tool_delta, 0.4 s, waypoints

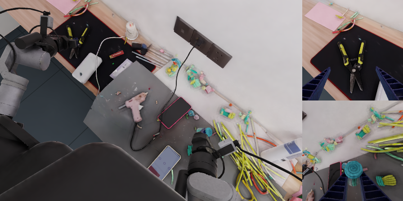R 216 751 116, 35 60 72, 52 52 -68, 25. L -398 752 555, 8 62 78, 99 0 -11, 103. Camera 847, 0 95 31, 100 0 0

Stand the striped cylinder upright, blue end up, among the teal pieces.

R485531474521510455475 L500500500500500500501
